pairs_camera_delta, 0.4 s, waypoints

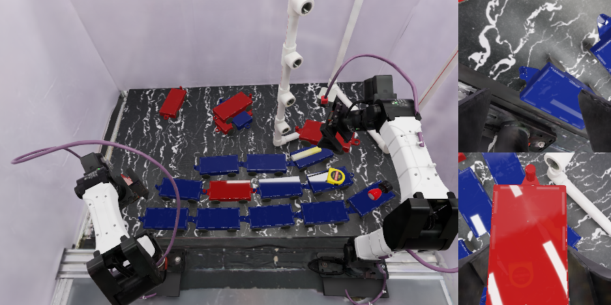R 283 -56 835, -60 5 80, 44 -81 38, 71. L -312 167 897, -5 26 96, 78 -59 20, 92. Camera 939, -5 -53 -84

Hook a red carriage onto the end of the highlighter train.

R: position x=-144 y=+62 z=-11 rotation rx=-2.3 ry=-20.0 rz=-14.3 grip=-13 | L: position x=-56 y=-27 z=+13 rotation rx=-1.7 ry=-21.6 rz=-38.5 grip=+1
